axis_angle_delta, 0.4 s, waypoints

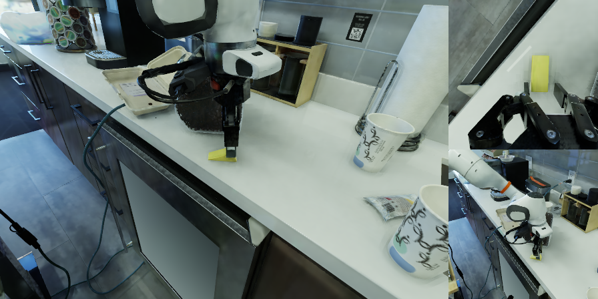R 532 -437 31, 6 -8 -99, 75 66 -1, 46. Camera 204 -677 303, 65 51 -57, 66 -75 8

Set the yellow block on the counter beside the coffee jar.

position: -2.7 -1.5 9.0; rotation: 0.77 0.64 -0.05 0.3; gripper: 4.6
